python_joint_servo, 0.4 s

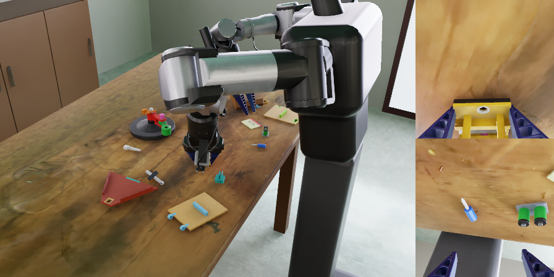R joints -70 -50 58 -91 -107 96 -36, 259 -114 100, -46 21 -87, -3 -97 -22, 57. L joints -82 69 -99 -123 66 43 -108, 312 125 14, 12 -22 -97, 91 42 1, 48. Camera -241 1130 788, 40 -76 -51, -88 -47 0
right.servo_j([-1.213, -0.876, 1.010, -1.582, -1.868, 1.682, -0.634])
right.gripper.move(0.057)
left.servo_j([-1.430, 1.196, -1.719, -2.141, 1.156, 0.747, -1.879])
left.gripper.move(0.048)

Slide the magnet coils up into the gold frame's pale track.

right.servo_j([-1.328, -0.790, 1.199, -1.569, -1.813, 1.731, -0.708])
right.gripper.move(0.052)
left.gripper.move(0.003)
